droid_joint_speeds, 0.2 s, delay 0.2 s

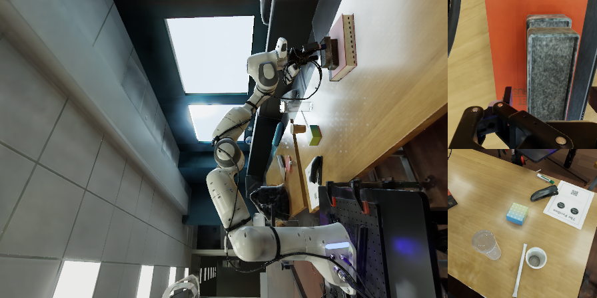R joints 13 65 -11 -63 11 137 4, 802 82 109, 16 -1 -99, 7 100 0, 88. Camera 207 -832 514, 16 99 4, 0 4 -100

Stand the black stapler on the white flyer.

[0.17, -0.29, -0.02, -0.47, -0.02, 0.14, 0.15, 0.00]
